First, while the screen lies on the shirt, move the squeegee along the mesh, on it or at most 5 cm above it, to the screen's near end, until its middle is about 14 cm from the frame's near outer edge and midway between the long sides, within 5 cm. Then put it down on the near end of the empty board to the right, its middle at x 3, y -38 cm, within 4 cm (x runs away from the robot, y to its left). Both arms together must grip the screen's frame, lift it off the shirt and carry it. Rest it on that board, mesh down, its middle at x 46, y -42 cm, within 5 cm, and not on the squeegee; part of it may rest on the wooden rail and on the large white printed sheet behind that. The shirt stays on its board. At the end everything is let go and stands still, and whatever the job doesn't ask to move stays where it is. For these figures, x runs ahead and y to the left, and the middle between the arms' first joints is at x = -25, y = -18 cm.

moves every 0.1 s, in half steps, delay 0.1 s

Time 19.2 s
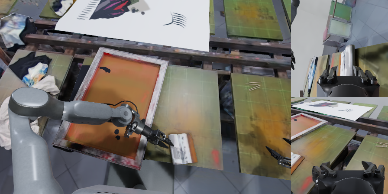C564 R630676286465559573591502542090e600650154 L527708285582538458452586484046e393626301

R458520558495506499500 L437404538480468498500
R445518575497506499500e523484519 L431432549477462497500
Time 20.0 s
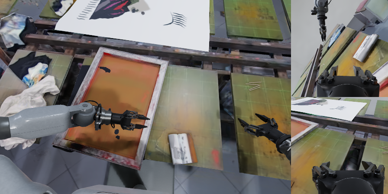C564 R612683319477563574596503527090e613642169 L496693311596528501480571433046e361620272

R426530590492506498500 L402502569476458498500
R416526586492504498500 L410506557476456498500
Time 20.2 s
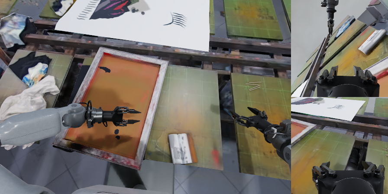C564 R607686328480565574597503523090e618638177 L485693318595528513492565424046e356621264

R413524584493504497500 L422506545473456498500
R404522577493506497500e536452616 L426506533472458496505
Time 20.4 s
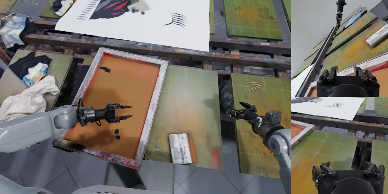C564 R600688337483566573598503520090e622634187 L477694323592530527505557418046e352622256

R397524570493508497500e529450625 L424506537473456498505
R387528557492508498500 L420510537473456498506
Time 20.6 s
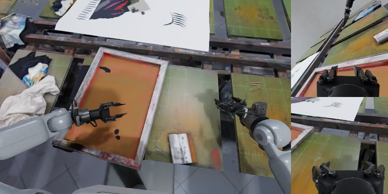C564 R592689344488567573599503514090e625629198 L469695327586532538520549415050e349623248

R381532547490508499500 L420508534475458497500
R377528537492508498493 L414510536475456497500
